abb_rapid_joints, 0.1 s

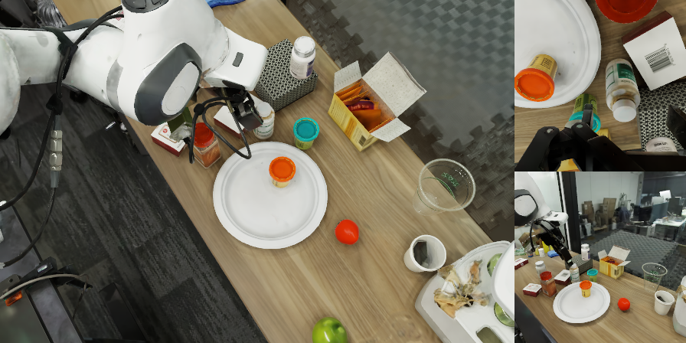R joints 23 26 -10 -110 -12 153 35, 685 150 123, 33 -8 -94, 21 98 -1, 68. Camera 468 -210 833, 20 32 -93, 84 -54 0
MoveAbsJ [23.3,26.5,-10.0,-110.0,-11.6,152.6,35.3], vmax, fine, tool0;
g_MoveTo 68.2;

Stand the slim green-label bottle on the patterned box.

MoveAbsJ [21.9,33.7,-9.6,-105.7,-10.6,155.9,34.6], vmax, fine, tool0;
g_MoveTo 67.8;
